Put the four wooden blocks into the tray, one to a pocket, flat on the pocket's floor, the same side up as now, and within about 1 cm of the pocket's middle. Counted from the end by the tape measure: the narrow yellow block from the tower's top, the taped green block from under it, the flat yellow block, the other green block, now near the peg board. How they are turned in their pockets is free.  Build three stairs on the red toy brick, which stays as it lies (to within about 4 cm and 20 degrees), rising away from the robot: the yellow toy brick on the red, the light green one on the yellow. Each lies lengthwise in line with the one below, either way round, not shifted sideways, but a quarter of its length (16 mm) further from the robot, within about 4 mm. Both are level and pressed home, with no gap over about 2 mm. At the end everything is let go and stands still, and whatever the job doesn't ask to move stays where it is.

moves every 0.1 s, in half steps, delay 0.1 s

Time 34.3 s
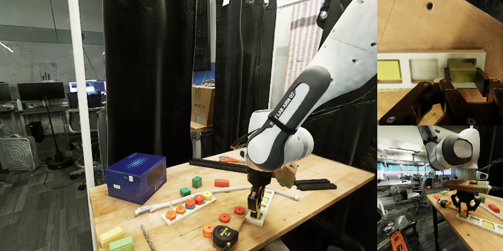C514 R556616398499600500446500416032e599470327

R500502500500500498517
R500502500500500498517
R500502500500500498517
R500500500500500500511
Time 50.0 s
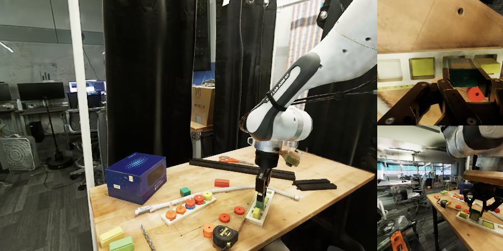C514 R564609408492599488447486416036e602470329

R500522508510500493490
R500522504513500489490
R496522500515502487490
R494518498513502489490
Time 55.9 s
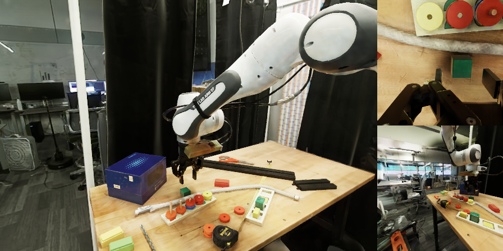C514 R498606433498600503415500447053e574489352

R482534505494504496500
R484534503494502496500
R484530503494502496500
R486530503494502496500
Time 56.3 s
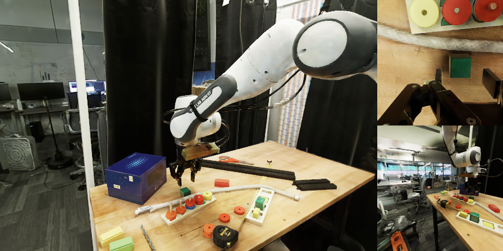C514 R496608434498600502415499448053e572491354

R488532503494502496500
R490528503496500496500
R490524501
R488520501
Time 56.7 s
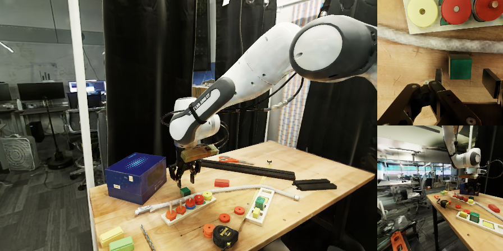C514 R496610434499600502415500448053e572492354

R488518501
R488516503
R490516503
R492516502
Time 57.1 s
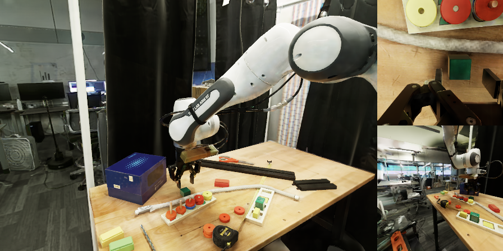C514 R496611434499600502415500448053e571492355

R496512500
R498506500
hold
R502496498
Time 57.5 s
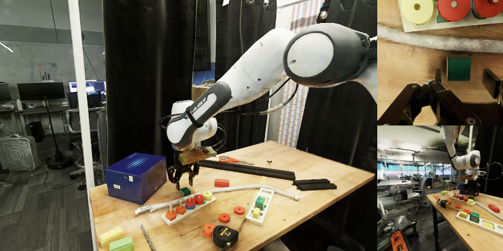C514 R495613434500600501415500448053e570494356

R502496498
R502496496
R502498496
R502498496
R502498496
R502498496
R502498496
R502498496
R502498496
R502498496
R502498496
R502498496
R502498496
R502498496
R502498496
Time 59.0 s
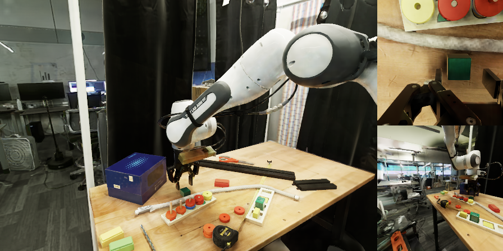C514 R495613435500600500415500448053e570494356

hold
hold
hold
hold
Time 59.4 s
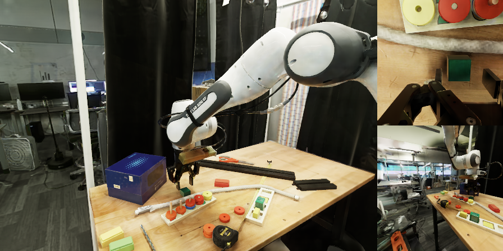C514 R495612434500600500415500448053e570494356

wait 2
R498510502
R500520504
R500534504
R498542506
R493540510
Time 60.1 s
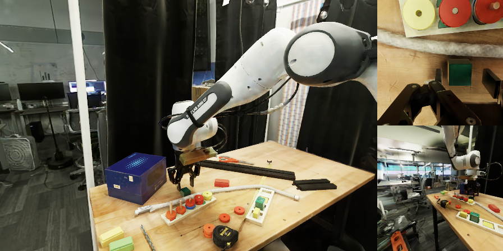C514 R496614433501600499415501448053e570494356

R491540513
R489538515
R489532515
R489530515
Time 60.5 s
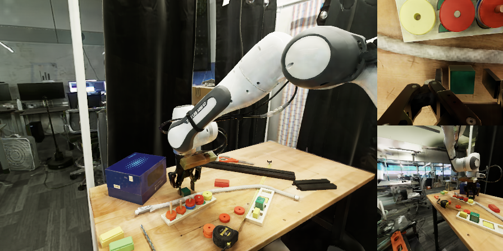C514 R496617432501600499415501448053e569495357

R489528515
R489526515
R489524515
R489522515
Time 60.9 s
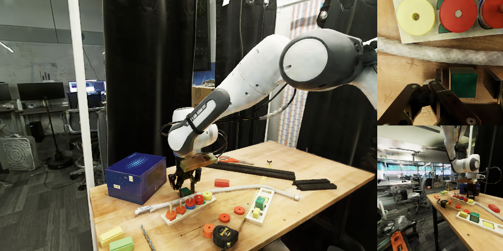C514 R496619432501600499415501448053e569496357

R489520515
R489520515
R489522515
R489524515
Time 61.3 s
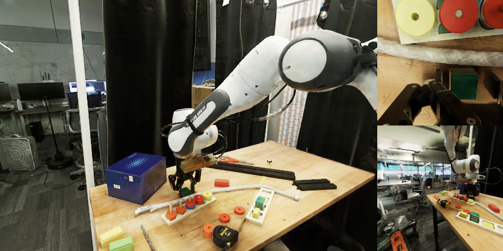C514 R496620432501600499415501448053e568497357

R489528515
R489526515
R489522515
R489518515
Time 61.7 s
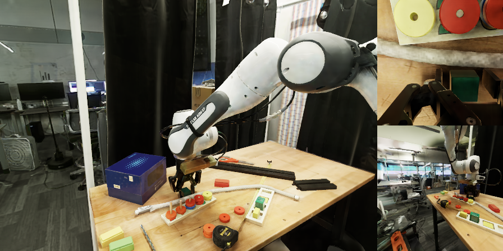C514 R496622432501600499415500448053e568497358

R489516515
R491516513
R491516513
R493516512
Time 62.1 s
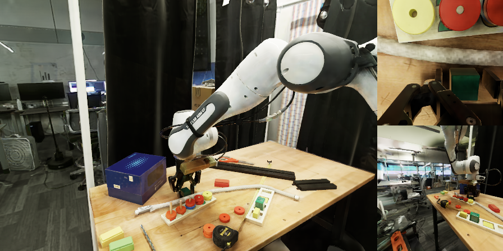C514 R496622433500600500415500448053e568497358

R493516510
R493510510500500500460
R496504508500500500460
R496504508500500500460
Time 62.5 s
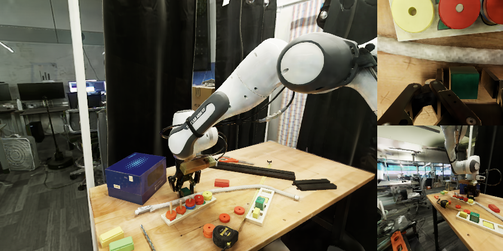C514 R495621434500600500415500448041e568497358

R500508506500500500460
R502496504498500500469
R502482504498500500469
R506444504498502500469
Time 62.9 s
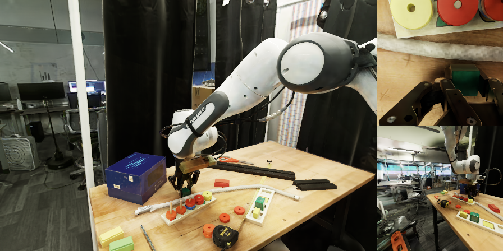C514 R495621434499600500414500448031e568497358

R512408503
R540390496498514498490
R571386488496524498490
R597416482496532498490
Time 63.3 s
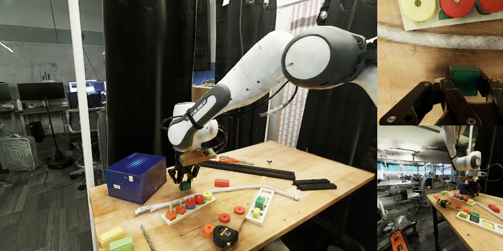C514 R496613436498600502413499451031e570494356

R614448475496536498490
R612474469494536496490
R608486468496536498490
R604490470498538500490
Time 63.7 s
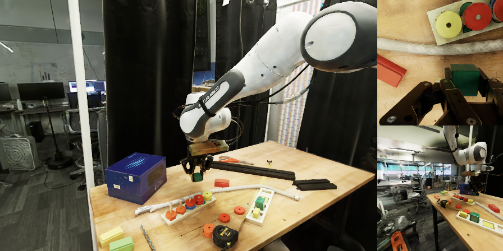C514 R510606436500600501405500468031e576487351

R596488474498534502490
R598488474500536502490
R600486474500536502490
R594486476500534502490
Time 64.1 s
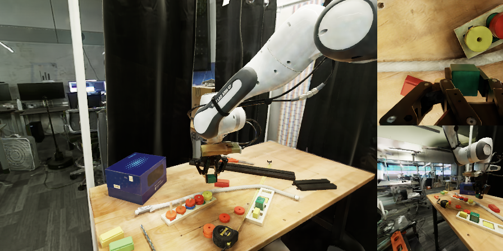C514 R524607435501600500401501486031e581483348

R594486474500536502490
R596486476500538502490
R590486475502536502490
R592486475502536504490
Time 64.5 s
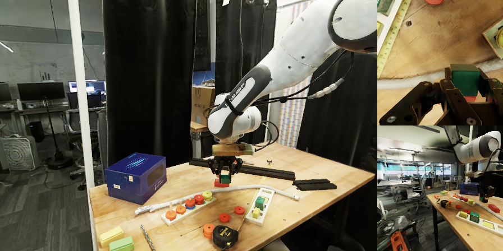C514 R539607434501600500400501507031e587479345

R594488476502536504490
R590488475500534504490
R592488475500534502490
R592490475500536502490
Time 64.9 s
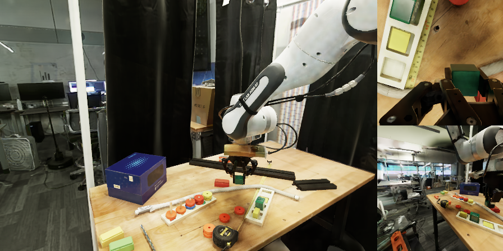C514 R553608433501600500403501525031e591476342

R577490479502532502490
R577496479502532502490
R573498478502530502490
R559498479502522502490
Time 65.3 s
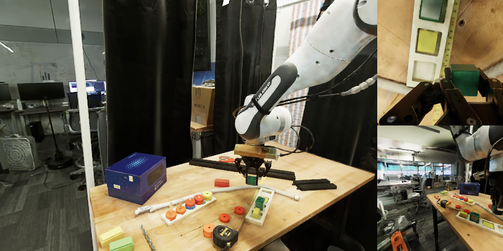C514 R564608432501600500408501539031e595475340

R551504481502520502490
R541508482500516502490
R535510484500516502490
R527506488500512502490
